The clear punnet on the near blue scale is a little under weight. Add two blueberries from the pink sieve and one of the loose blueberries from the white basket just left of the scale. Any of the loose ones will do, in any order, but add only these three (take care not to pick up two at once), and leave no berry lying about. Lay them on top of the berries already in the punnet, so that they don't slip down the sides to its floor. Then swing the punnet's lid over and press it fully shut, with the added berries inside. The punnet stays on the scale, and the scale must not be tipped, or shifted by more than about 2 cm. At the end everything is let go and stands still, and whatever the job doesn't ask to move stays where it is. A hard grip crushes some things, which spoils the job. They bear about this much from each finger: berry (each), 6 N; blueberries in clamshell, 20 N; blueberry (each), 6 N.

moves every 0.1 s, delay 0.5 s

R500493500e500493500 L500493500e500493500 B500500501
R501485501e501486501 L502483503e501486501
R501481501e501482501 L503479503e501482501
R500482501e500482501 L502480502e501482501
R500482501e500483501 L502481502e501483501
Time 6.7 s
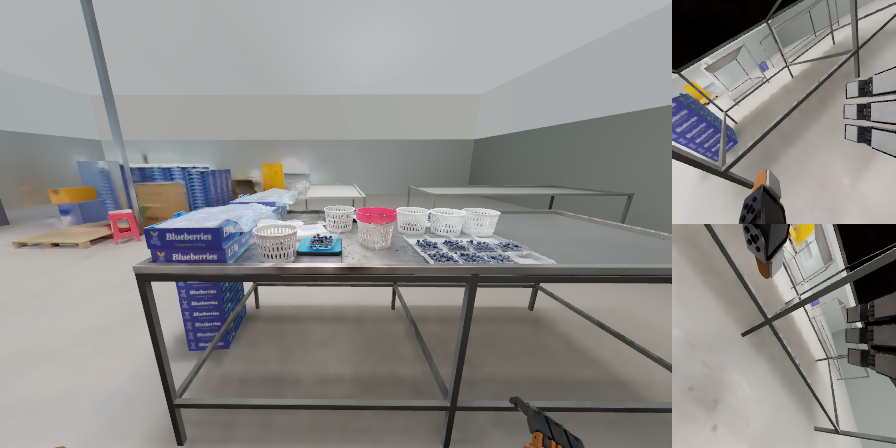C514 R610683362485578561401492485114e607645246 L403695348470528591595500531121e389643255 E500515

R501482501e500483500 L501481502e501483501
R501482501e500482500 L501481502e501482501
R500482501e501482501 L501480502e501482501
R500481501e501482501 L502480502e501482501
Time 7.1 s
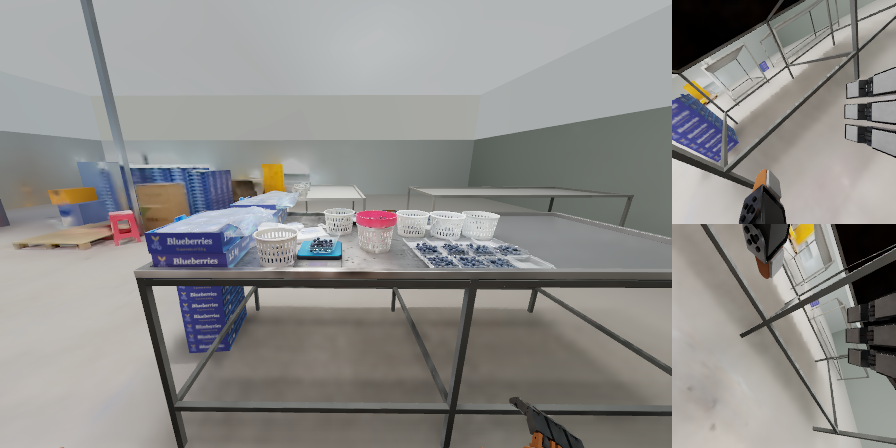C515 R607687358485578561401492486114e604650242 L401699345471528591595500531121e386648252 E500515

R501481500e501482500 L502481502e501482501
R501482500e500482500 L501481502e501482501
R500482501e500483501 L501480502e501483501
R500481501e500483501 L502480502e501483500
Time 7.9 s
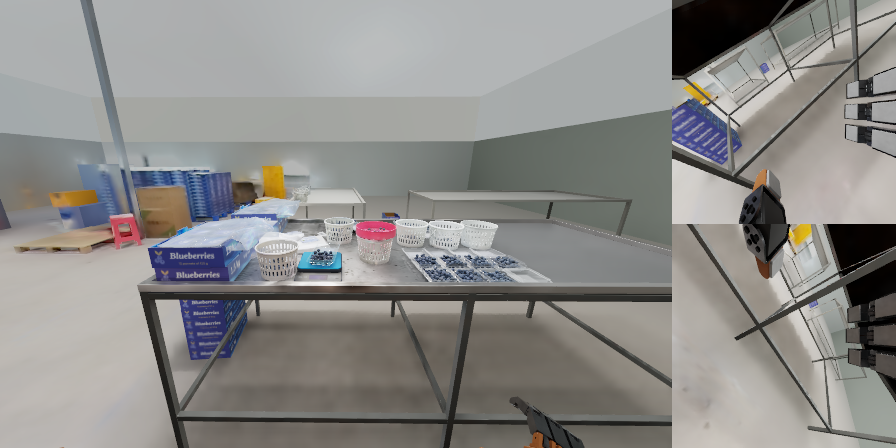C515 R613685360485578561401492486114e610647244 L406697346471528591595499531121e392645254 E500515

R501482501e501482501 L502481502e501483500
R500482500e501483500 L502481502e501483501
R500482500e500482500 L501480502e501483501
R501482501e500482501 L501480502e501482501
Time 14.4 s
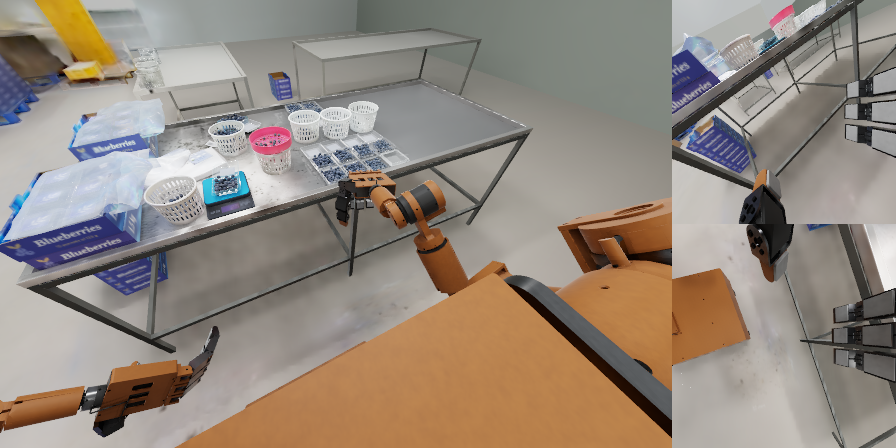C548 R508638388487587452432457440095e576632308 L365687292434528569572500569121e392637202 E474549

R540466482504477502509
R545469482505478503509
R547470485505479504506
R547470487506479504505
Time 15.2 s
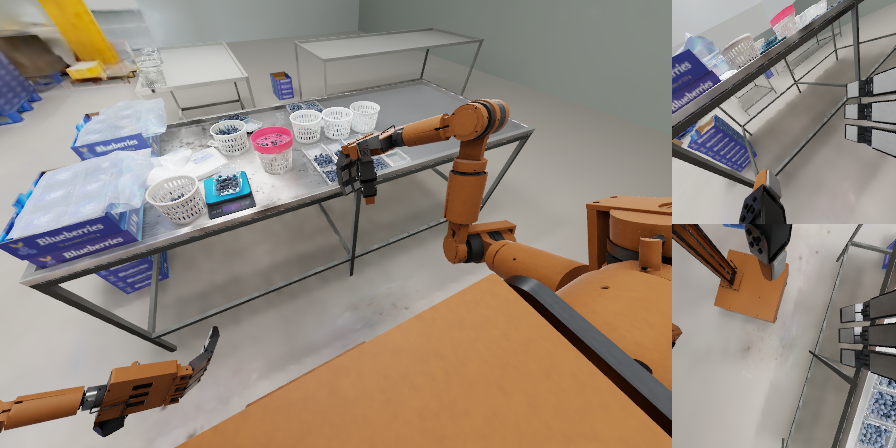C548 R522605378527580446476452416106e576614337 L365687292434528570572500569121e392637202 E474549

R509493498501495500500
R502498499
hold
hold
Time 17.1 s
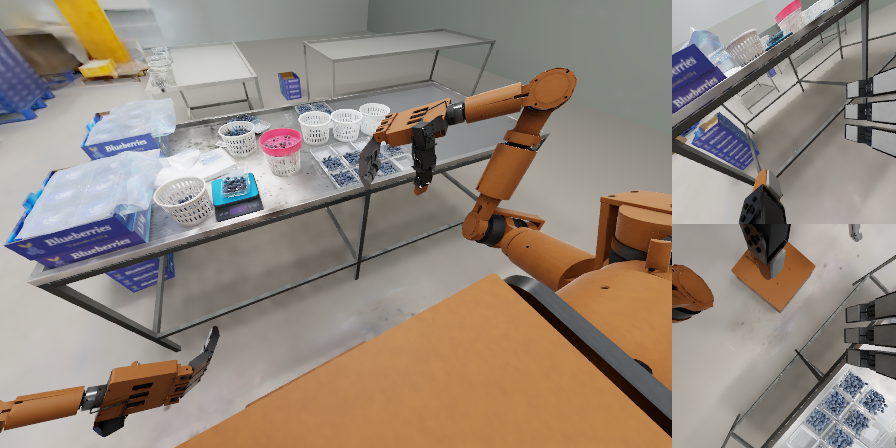C547 R546591372540585466511459410112e590605345 L368686290433528569572500570121e396636201 E474549

B520502512
B520503512
B520503512
B520503513
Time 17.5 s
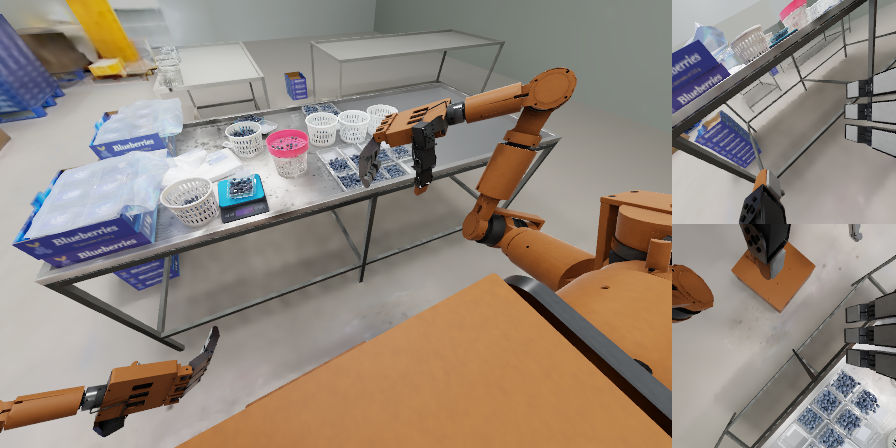C548 R546593373540585466511459410112e589607346 L368688291433528569572500570121e395638202 E474549

B519503513
B519502512
B519502512
B520502512
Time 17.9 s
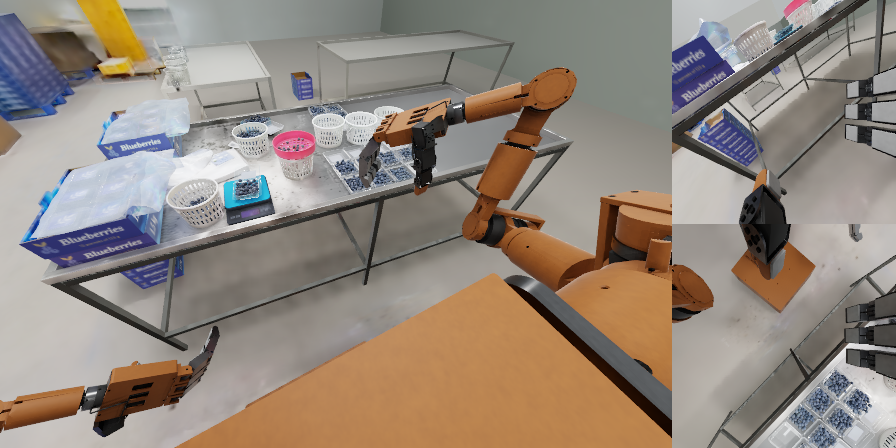C548 R541594370540585466511459410112e585608343 L363690287433528569571500570121e391639198 E474549

B520502512
B520503513
B520503513
B520503513
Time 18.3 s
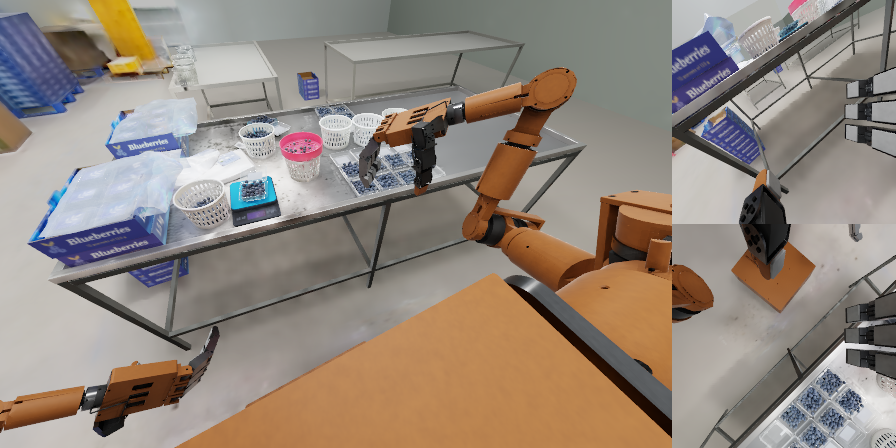C548 R546592370540585466511459410112e590606344 L368687288433528569572500570121e396637199 E474549

B520502513
B520502512
B520502512
B520502512
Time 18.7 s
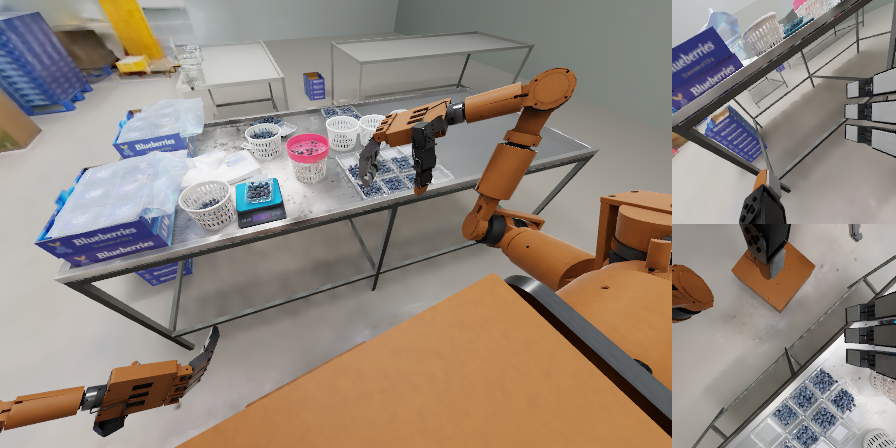C548 R546595371540585466511459410112e589609344 L368690288433528568571500570121e396640198 E474549

B520503512
B520503512
B520503512
B520502513
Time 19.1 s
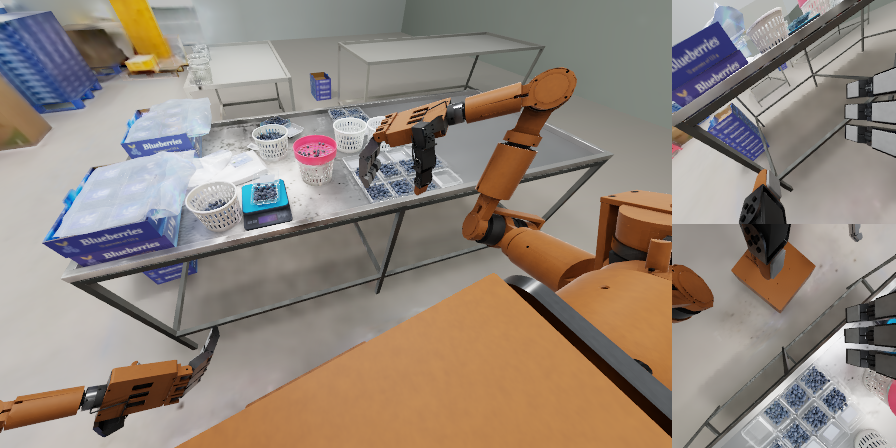C547 R546590371540585466511459410112e589605344 L367686289433528569572500569121e395636200 E474549

B520502513
B520502513
B520502512
B520502512
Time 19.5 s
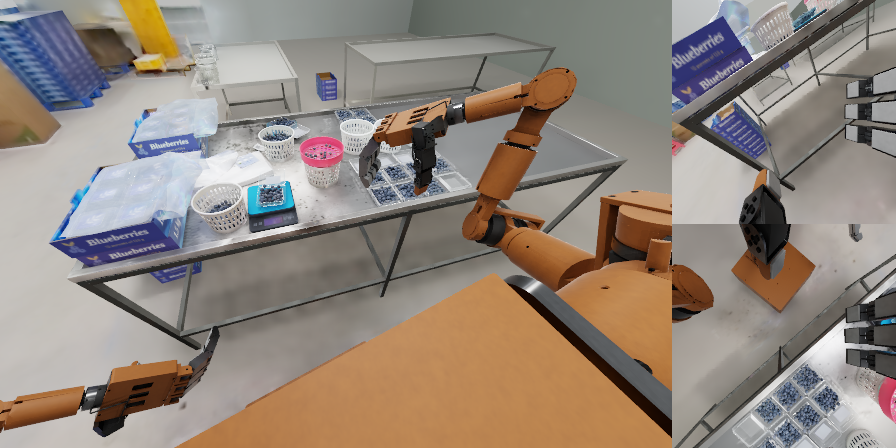C548 R545593370540585466511459410112e589607344 L367689288433528569571500570121e395639199 E474549

B520502513
B520502512
B520503512
B520503513
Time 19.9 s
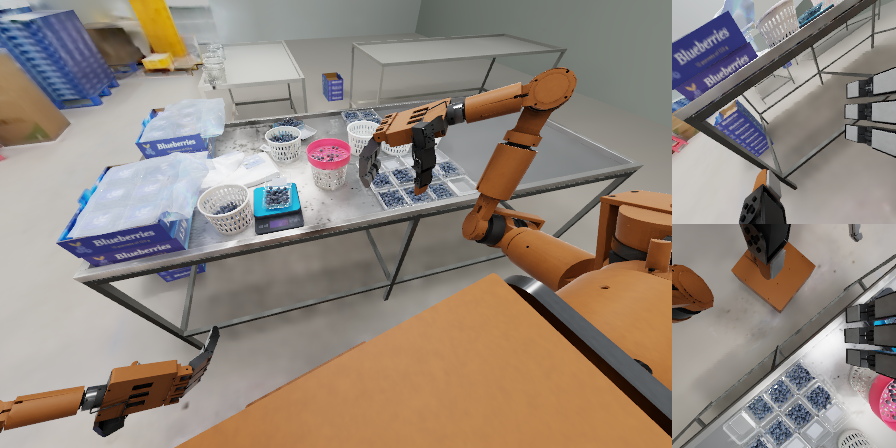C549 R544596370540585466511459410112e588610344 L366691288433528569571500570121e394641199 E474549

B520503513
B520502512
B520502512
B520502512
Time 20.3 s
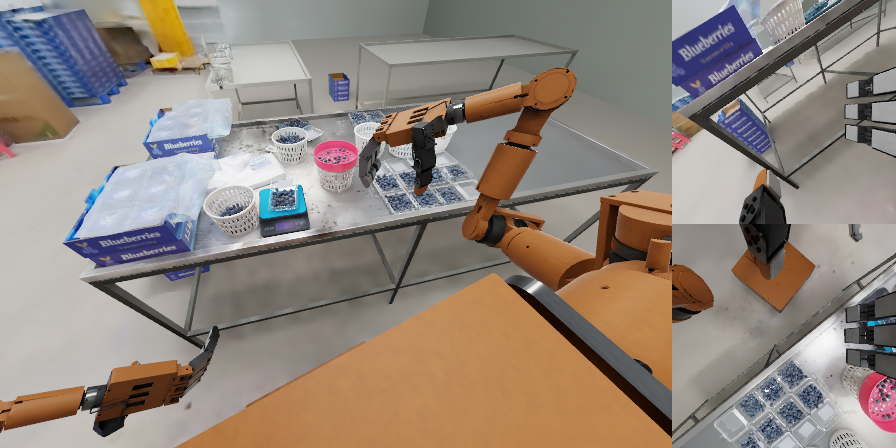C548 R547590368540585466510459410112e591604340 L369686287433528569572500569121e396636197 E474549

B520502512
B520502513
B520502513
B520502512
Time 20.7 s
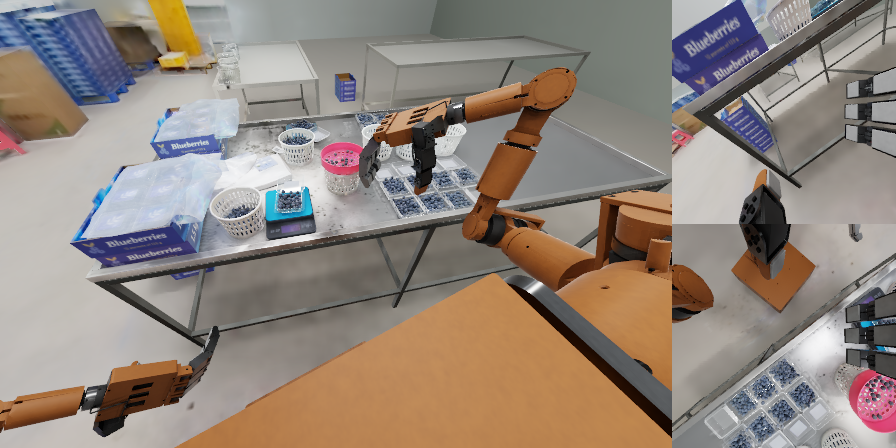C548 R546597375540585466511459410112e589611348 L368693293433528569572500570121e395642204 E474549

B520502512
B520502512
B520503512
B520503513
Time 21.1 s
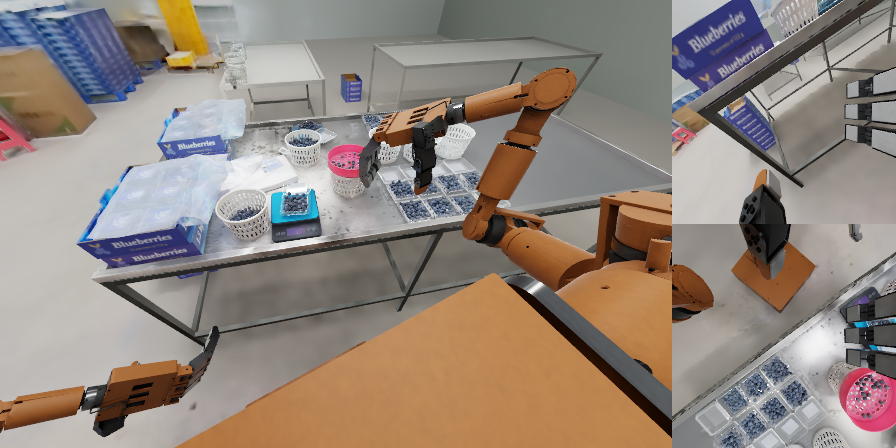C548 R546593372540585466511459410112e590607345 L368688291433528569572500570121e395638201 E474549

B520503513
B520502513
B520502512
B520502512
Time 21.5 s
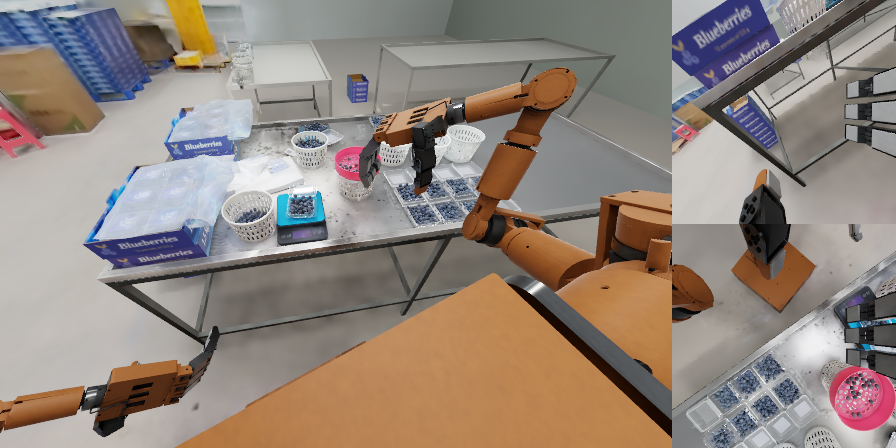C548 R547594369540585466510459410112e590608342 L368690288433528569572500569121e395639199 E474549

B520502512
B520502512
B520502513
B520502513
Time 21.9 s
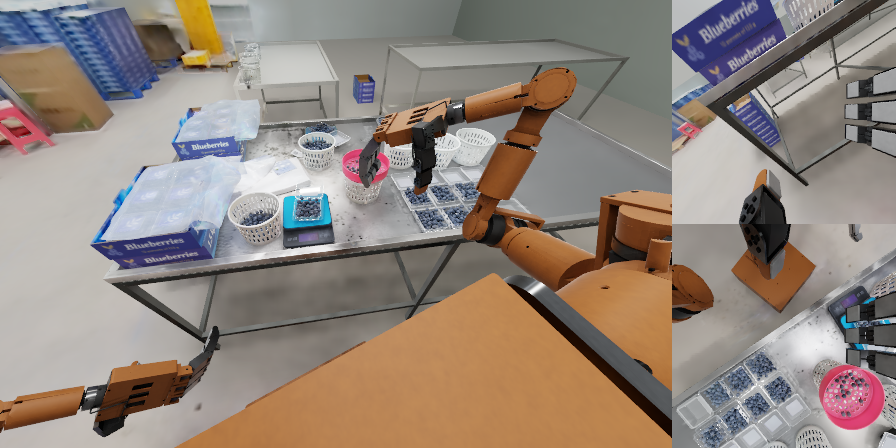C548 R545594370540585466511459410112e588608343 L366689289433528569572500569121e393639199 E474549

B520502512
B520502512
B520502512
B520502512
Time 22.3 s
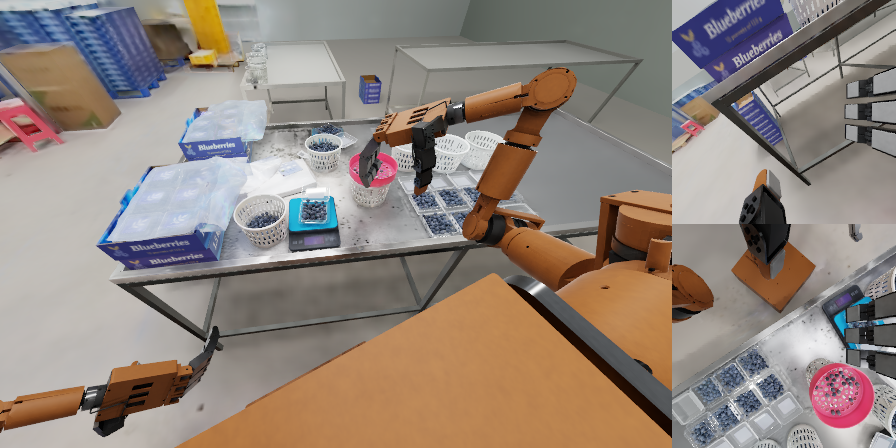C548 R545594371540585466511459410112e589608345 L367690290433528569572500570121e394639200 E474549

B520502513
B520502513
B520502513
B520502513
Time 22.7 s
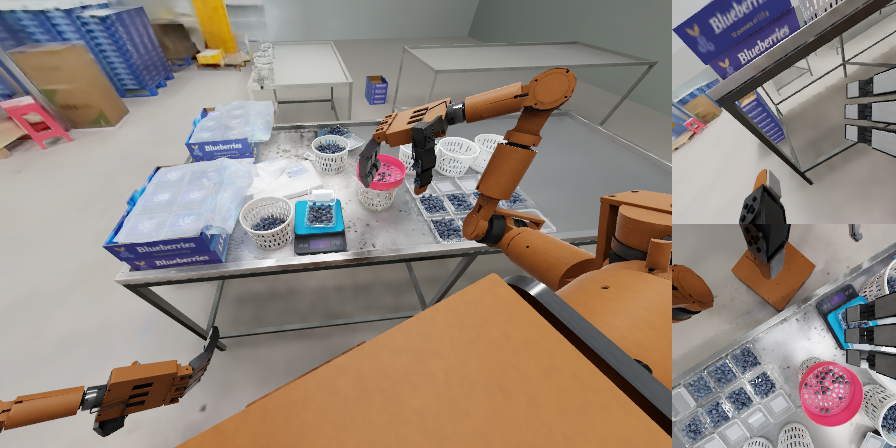C548 R546592371539585465510459409112e589606344 L367687292434528570573500569121e394637202 E474549

B520502512
B520502512
B520502512
B520502512
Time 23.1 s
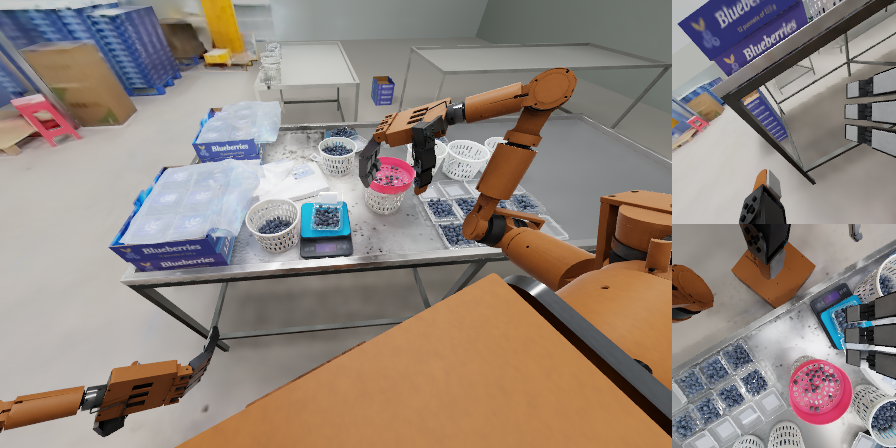C548 R541594374540585466511459410112e585608347 L363690292433528569572500570121e391639202 E474549

B520502512
B520502512
B521502513
B521502513
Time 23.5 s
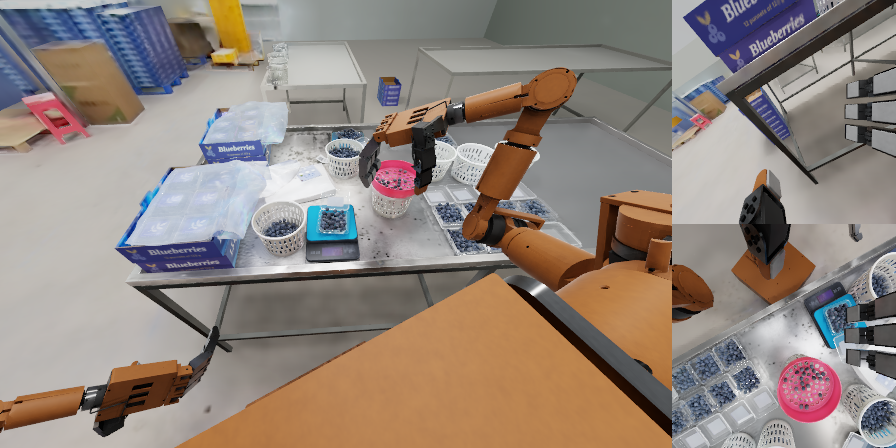C548 R547594371540585466511459410112e590608345 L368690289433528569571500570121e396639200 E474549

B521502513
B520502512
B515502509
B510501506
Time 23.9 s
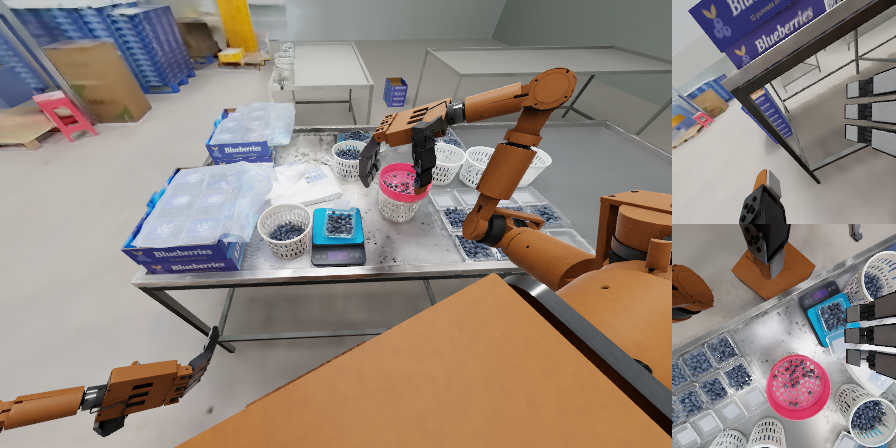C549 R548594370540585466510459410112e591608343 L370690289433528569572500569121e397639199 E474549

B505501504
hold
hold
hold
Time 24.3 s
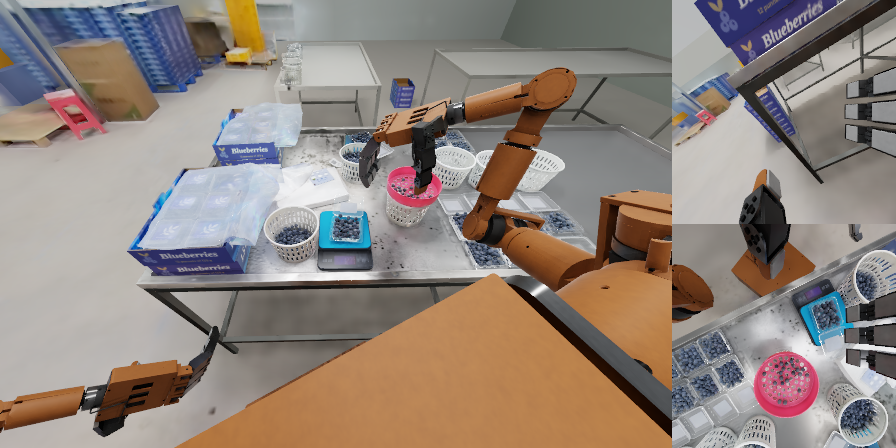C548 R547587371540585466510459410112e590601344 L368683290433528569572500569121e395632200 E474549

hold
hold
R511502506500499500500
R521504512499498499500
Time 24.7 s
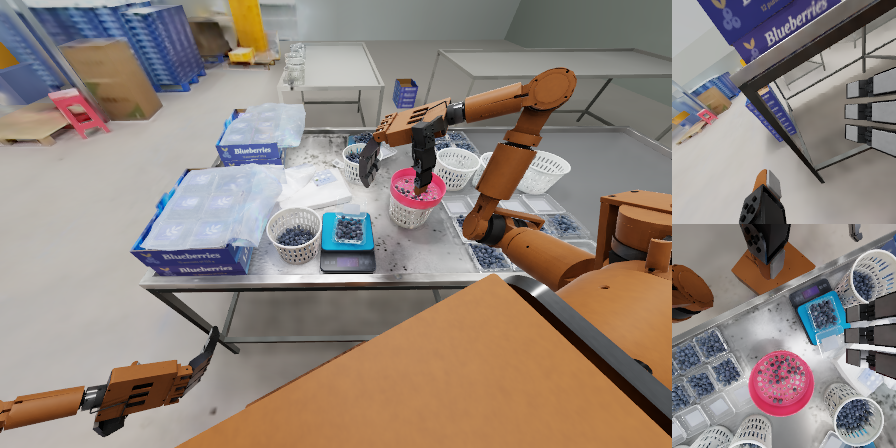C549 R540594368540585466510459410112e584608341 L361689288434528569572500569121e388639198 E474549

R537507521498497498500
R550509528498495498500
R556510531497495498500
R557510531497495497500
R557510532497495497500
R556509531497495498500
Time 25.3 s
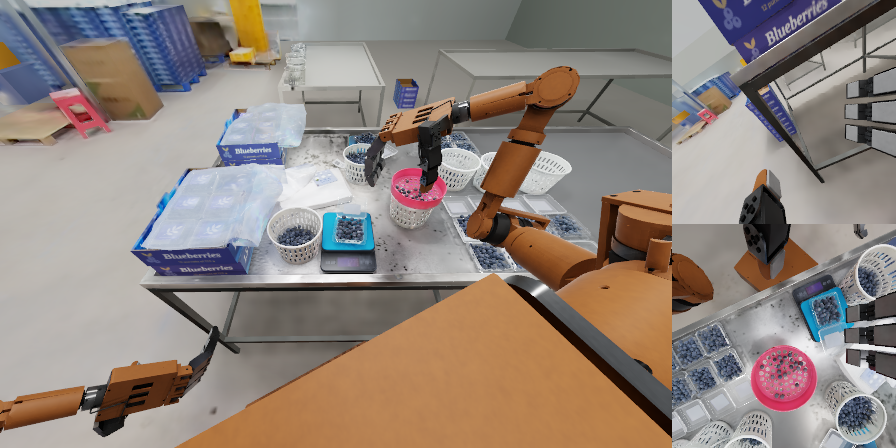C549 R547595372542584466512458410112e588607342 L361689288434528569572500569121e388639198 E474549

R546515525498496498500
R535521519498497498500
R518520510
R506517502
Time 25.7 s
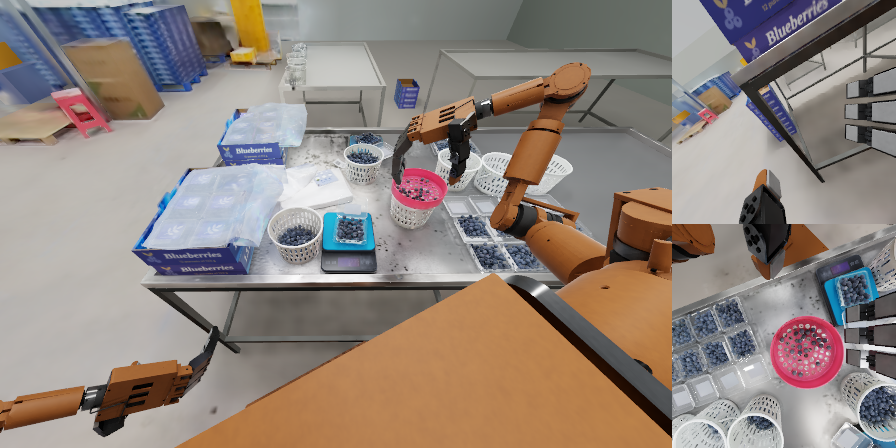C549 R571600386548581467518455413112e601601344 L361689288434528569572500569121e388639198 E474549

R501511500
R500506500
R500503500
hold
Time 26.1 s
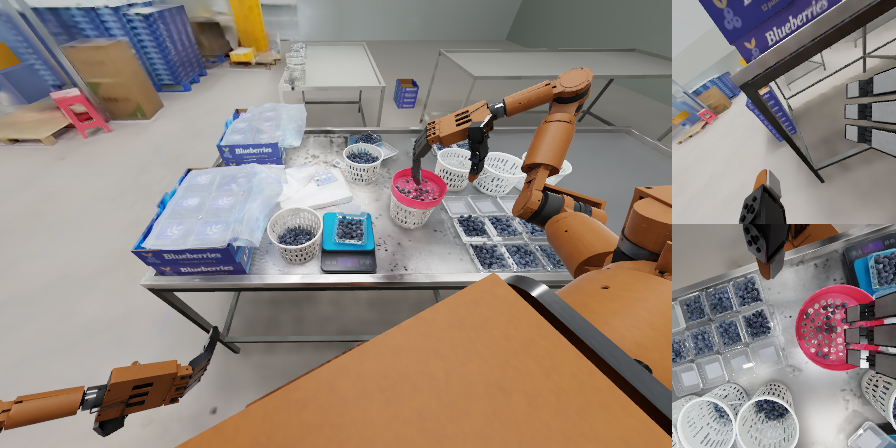C549 R589608395553579468522452415112e610594345 L361689288434528569572500569121e388639198 E474549

hold
hold
R501503501500498500500
R502506502500496500500
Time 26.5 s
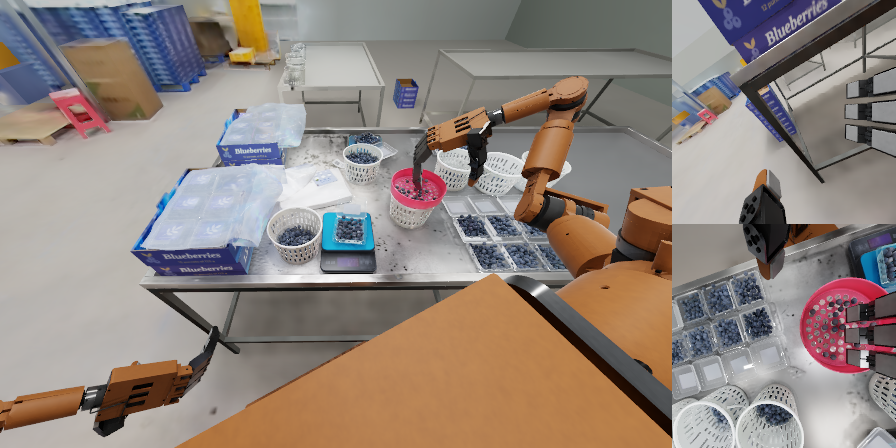C549 R590612396553579468521451415112e611596344 L361689288434528569572500569121e388639198 E474549

R501505502500497500500
R501503501500498500500
hold
hold
hold
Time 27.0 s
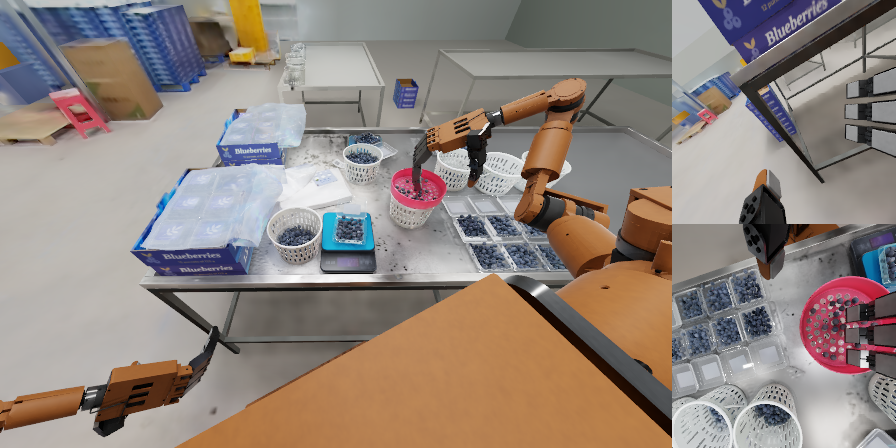C549 R590613396553579469523452416112e611596344 L361689288434528569572500569121e388639198 E474549

hold
R500505499
R500511499
R500512500
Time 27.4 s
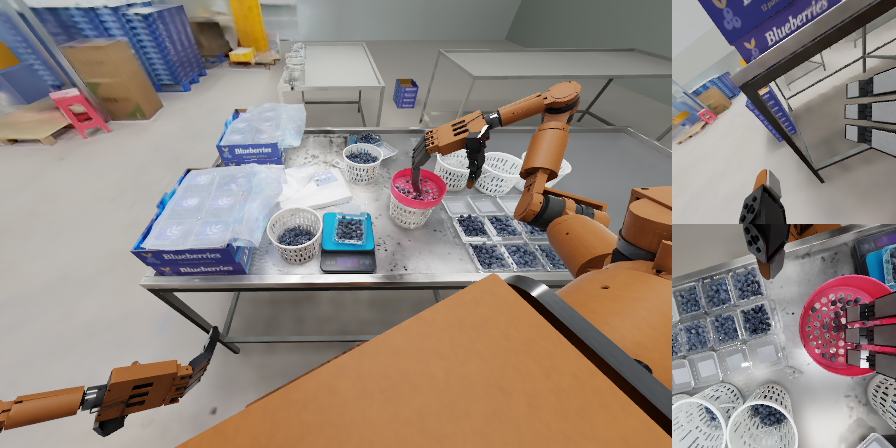C549 R590614397554579471526452416112e611596344 L361689288434528569572500569121e388639198 E474549

R500510500
R500507499
R500505499
R500503500
R500502500
hold
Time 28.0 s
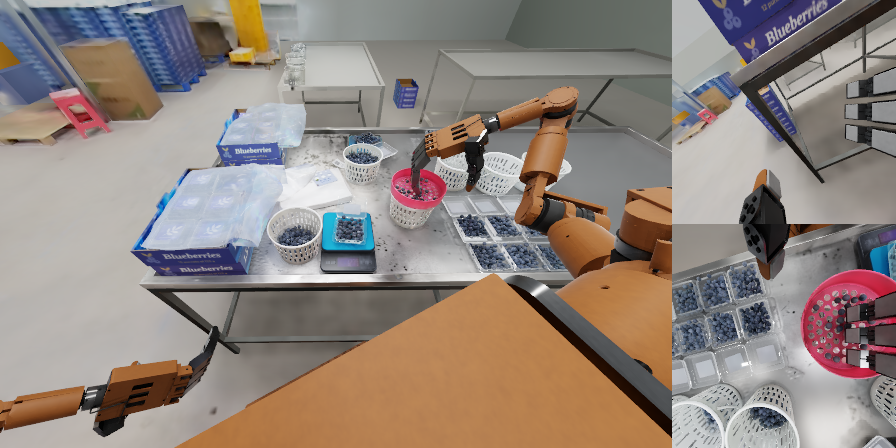C549 R590618397554579471525452416112e612597343 L361689288434528569572500569121e388639198 E474549

hold
hold
hold
R501498500
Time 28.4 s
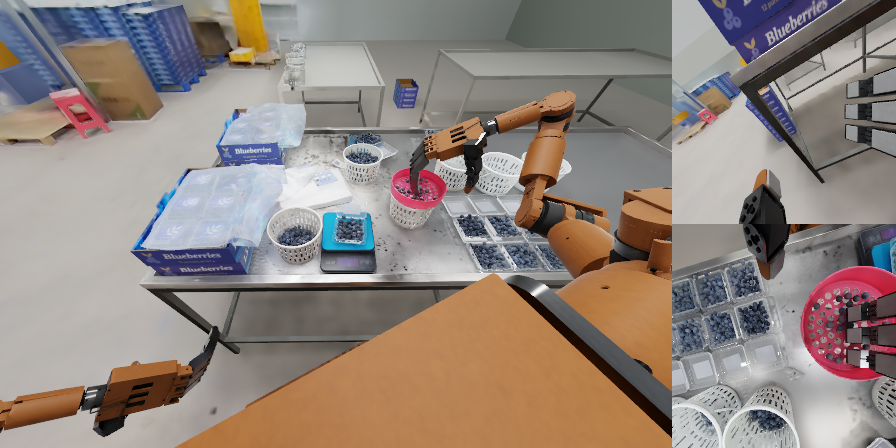C549 R590619397554579471525452416112e612598342 L361689288434528569572500569121e388639198 E474549

R501495500
R500490499
R500486499
R501479500
R501474500
R501475500
R501477500
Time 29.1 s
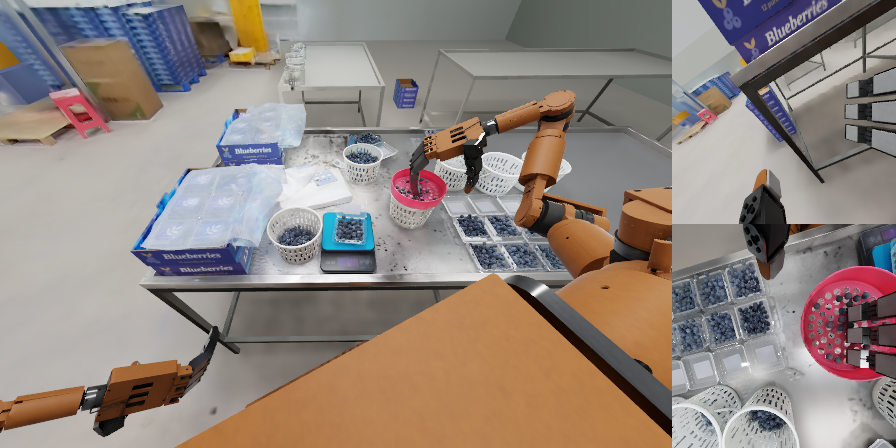C549 R590619396554579471526452416112e612598343 L361689288434528569572500569121e388639198 E474549

R500487500
R500497501
hold
hold
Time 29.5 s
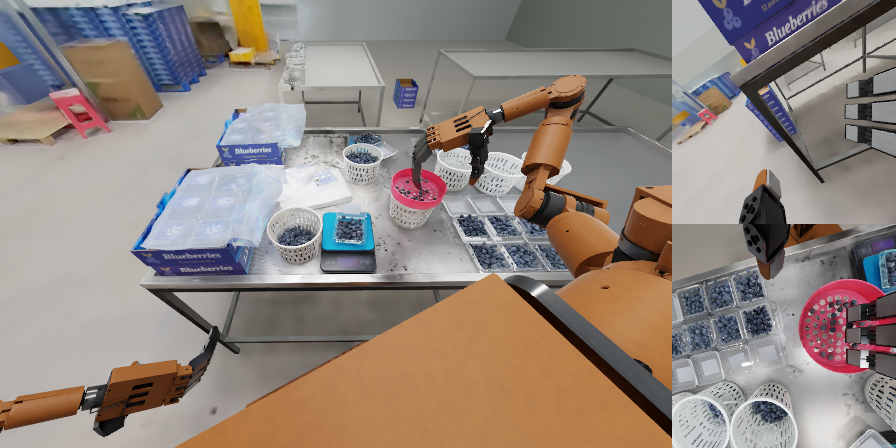C549 R590610396554579471526452416112e611593346 L361689288434528569572500569121e388639198 E474549

hold
hold
R491500494498501502500
R481501489497502504500
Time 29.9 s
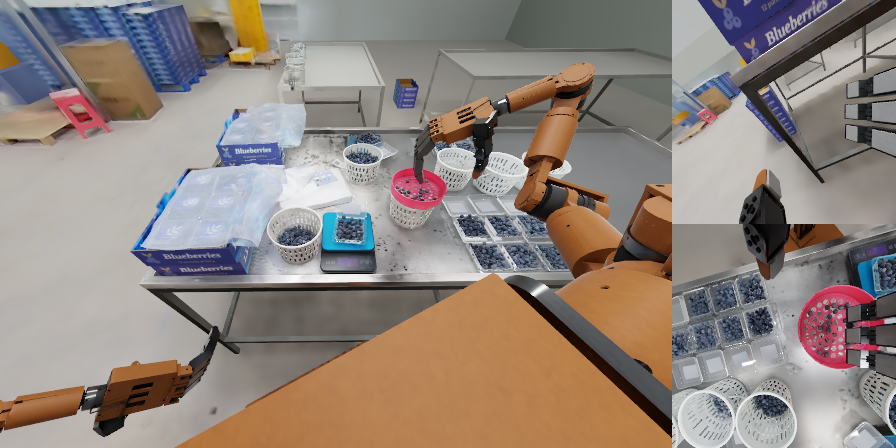C549 R590605396554579471526452416112e610590347 L361689288434528569572500569121e388639198 E474549

R470503484495503507500
R462505479494503508500
R460506478494503508500
R459507477493504508500
R460509478493504509500
R461512478494503508500
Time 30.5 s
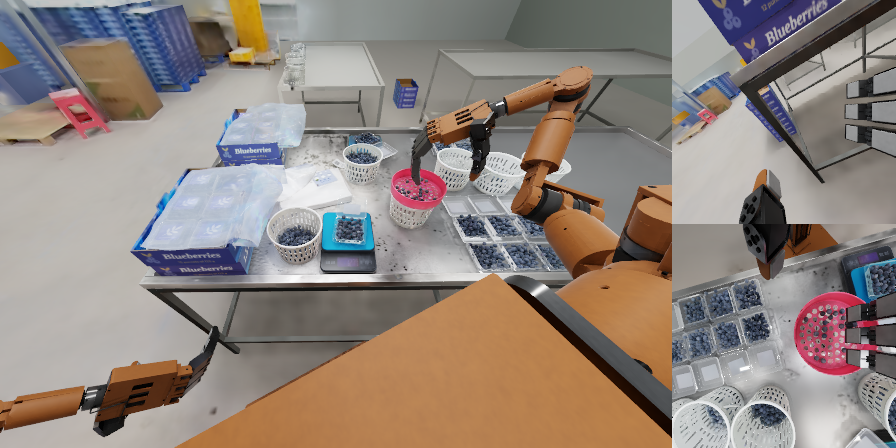C549 R585605393550580466525449418112e608594346 L361689288434528569572500569121e388639198 E474549

R463516479494503507500
R464518480494503508500
R466521481495503507500
R469522482495503506500
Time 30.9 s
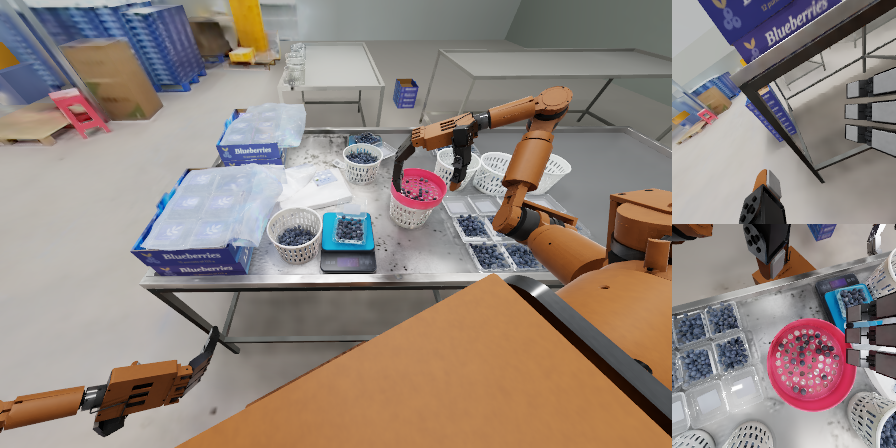C549 R568608383537581455527444421112e600605341 L361689288434528569572500569121e388639198 E474549

R478517487496502505500
R486512491498501503500
R492507495
R495504498499501501500
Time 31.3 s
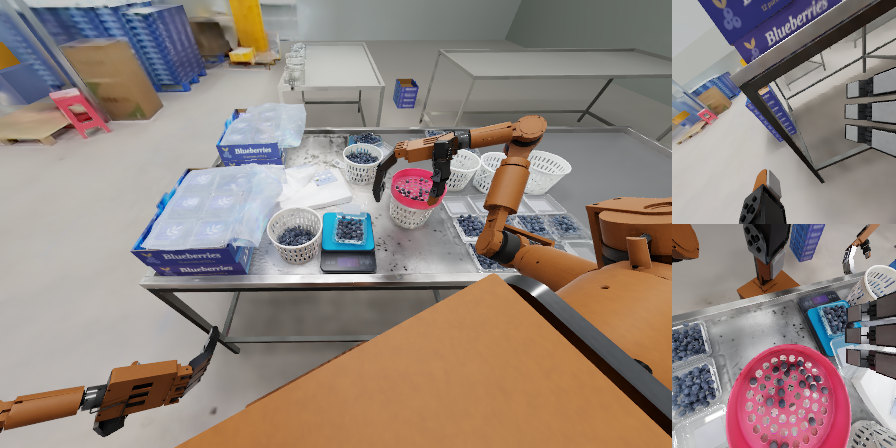C549 R552614375525581447530441425112e592616332 L361689288434528569572500569121e388639198 E474549

R498501499
hold
hold
hold
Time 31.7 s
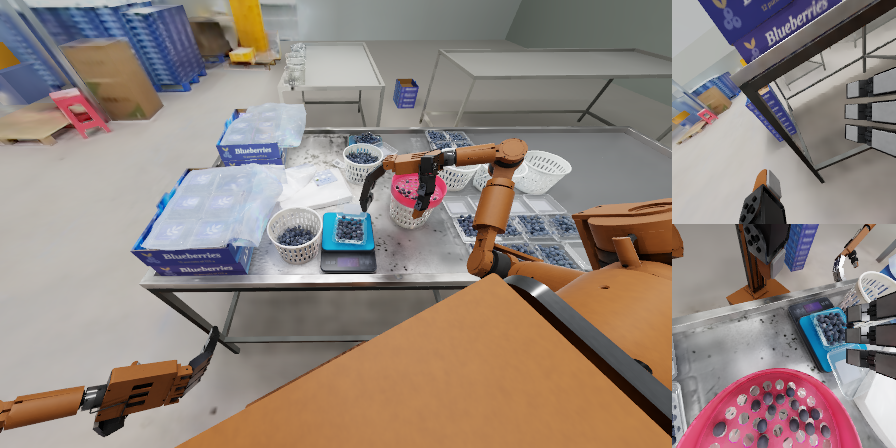C549 R544621370519579442531439427112e586623324 L361689288434528569572500569121e388639198 E474549

R499505500
R497509501
R498515500
R500521500
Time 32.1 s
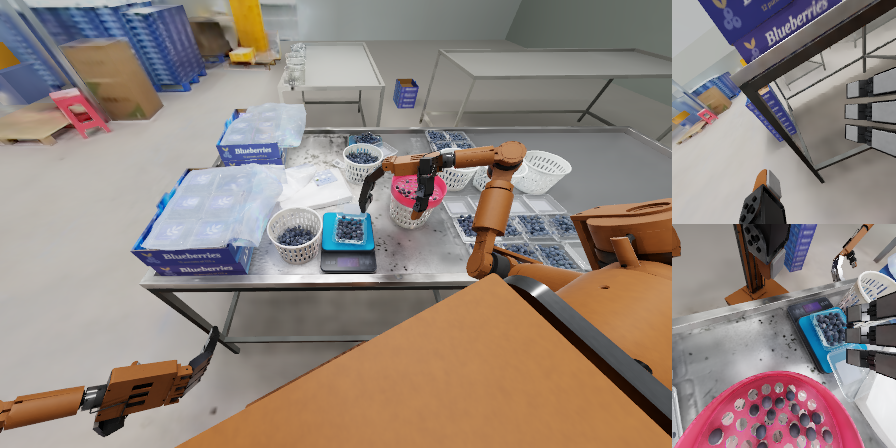C549 R543621370518579442531439427112e586624323 L361689288434528569572500569121e388639198 E474549

R500522499
R499520499
R500516500
R500512500
R500510498
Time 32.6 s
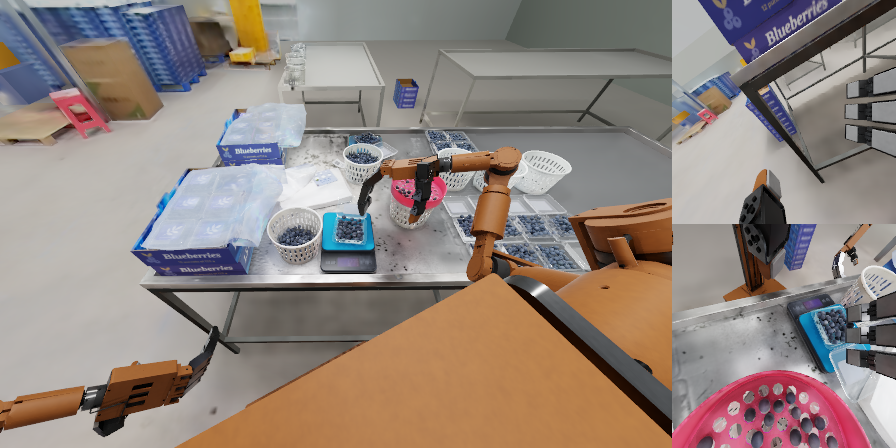C549 R543626370518580442531440427112e586626321 L361689288434528569572500569121e388639198 E474549

R500511496
R500511495
R500510495
R501508496
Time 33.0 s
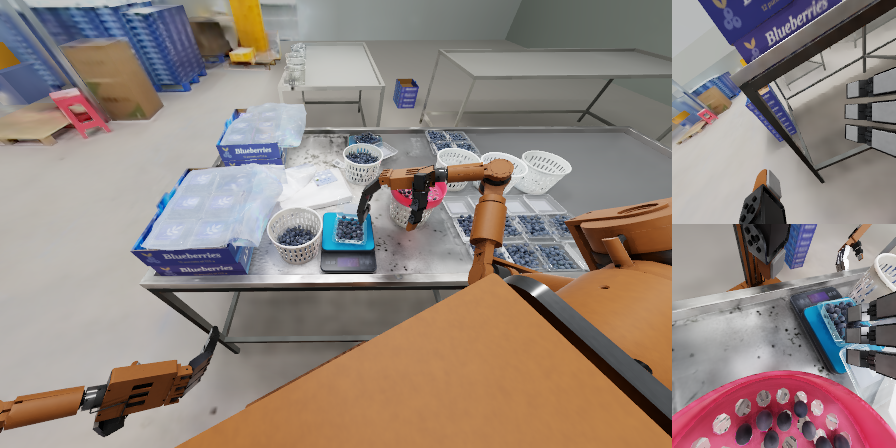C549 R543634370518579442531439427112e586628317 L361689288434528569572500569121e388639198 E474549

R501507497
R500504498
hold
hold
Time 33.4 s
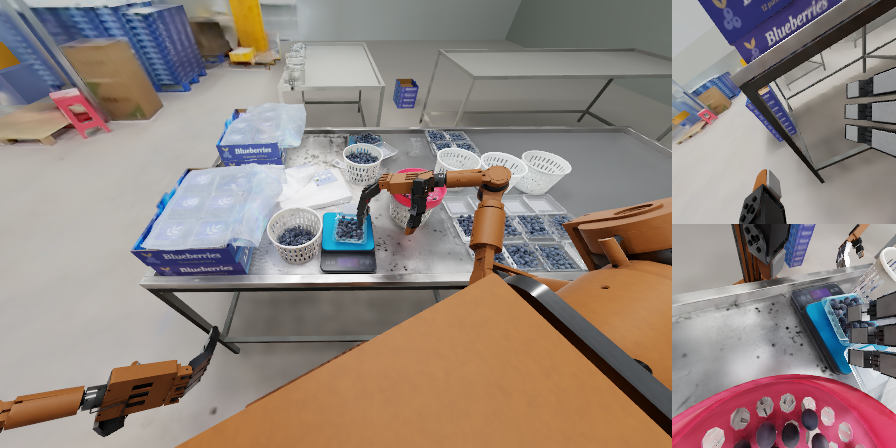C549 R542638369517580443531440426112e586630314 L361689288434528569572500569121e388639198 E474549

hold
R500497502
R500492505
R500489506
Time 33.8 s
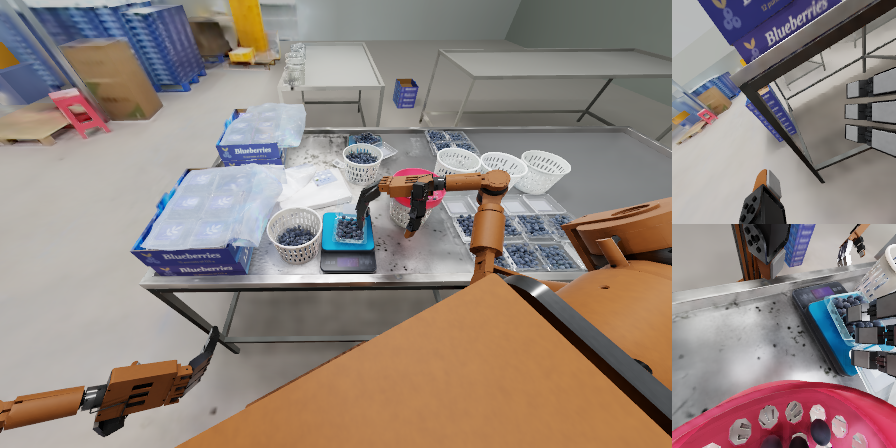C549 R543640368517580442531440426112e586630313 L361689288434528569572500569121e388639198 E474549

R500487507
R500482505
R500479502
R500474500
R500471499
R500477499
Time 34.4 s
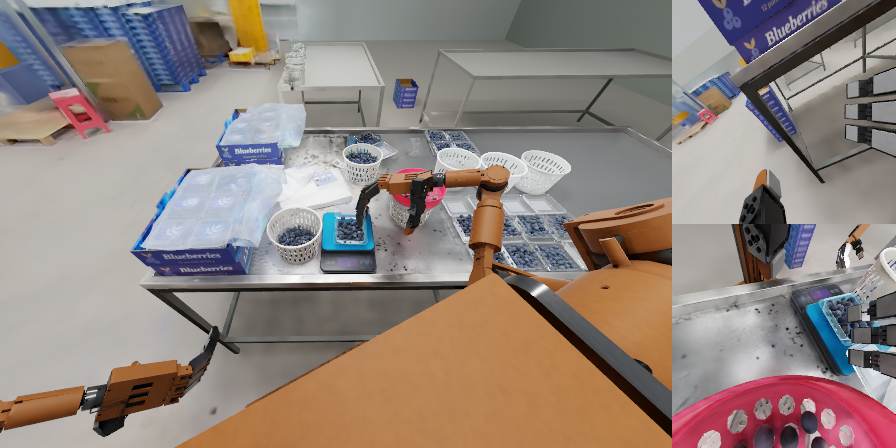C549 R542637370517579442531439427112e586629315 L361689288434528569572500569121e388639198 E474549

R500484498
R500492499
R500498500
hold
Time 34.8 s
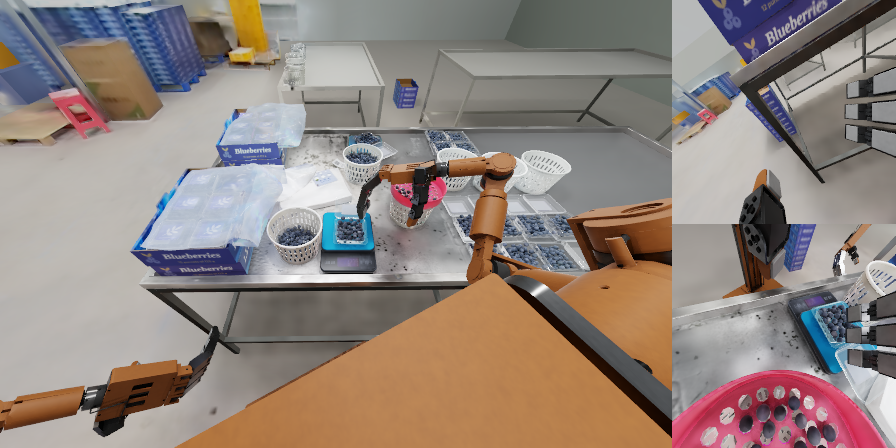C549 R542628370518579441531439427112e586626320 L361689288434528569572500569121e388639198 E474549

hold
R510495503502499500500
R520490507504498500500
R536482514506496499500
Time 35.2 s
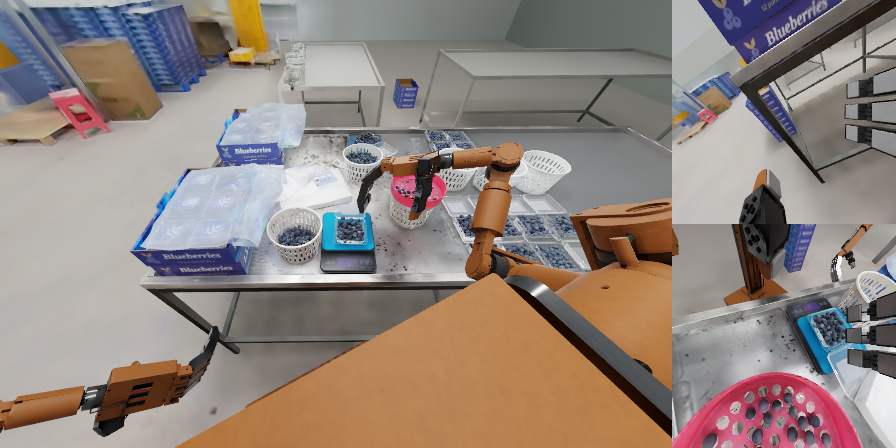C549 R542622370517579442531439427112e585624323 L361689288434528569572500569121e388639198 E474549

R548477519508495499500
R555479522510495499500
R559483524511495499500
R561489524511494499500
R562495525510494499500
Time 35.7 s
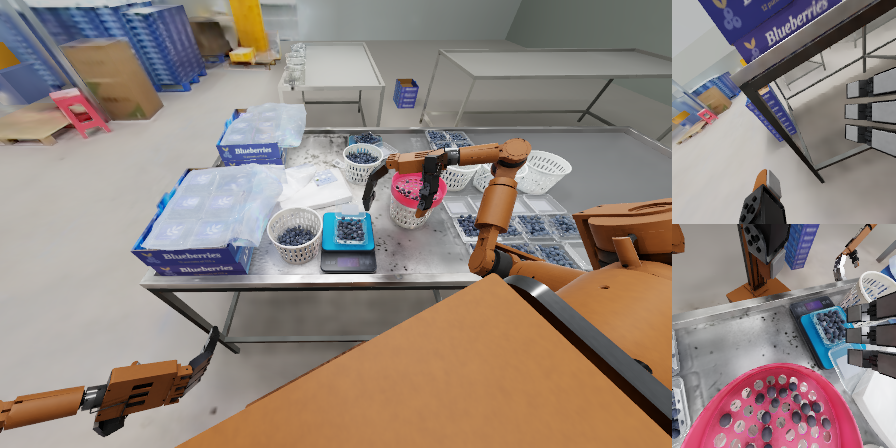C549 R548619372520581445533442426112e589622326 L361689288434528569572500569121e388639198 E474549

R563500525510495499500
R563504525510494500500
R552511520508495500500
R541517514506497499500
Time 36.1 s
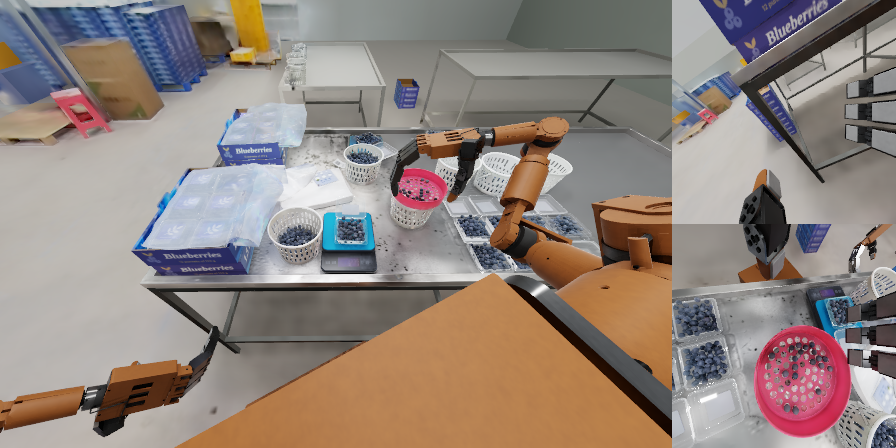C549 R572612382525588461539454420112e603610336 L361689288434528569572500569121e388639198 E474549

R523518508503499499500
R508516502
R501511500
R500506499
